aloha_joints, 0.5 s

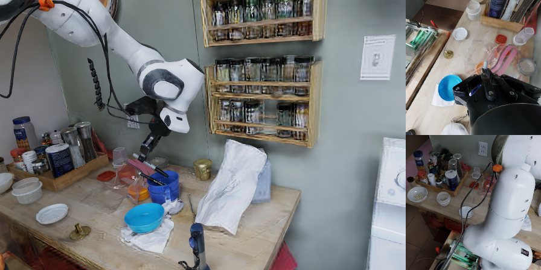R joints -1 13 -9 -119 34 107 42, 500 35 158, -22 55 -81, 94 34 -3, 11. Camera -84 -595 521, 78 52 -34, 53 -85 -9
[-0.018, 0.235, -0.161, -2.069, 0.590, 1.873, 0.734, 0.12]

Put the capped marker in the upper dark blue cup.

[-0.050, 0.382, -0.152, -1.985, 0.671, 1.869, 0.639, 0.00]
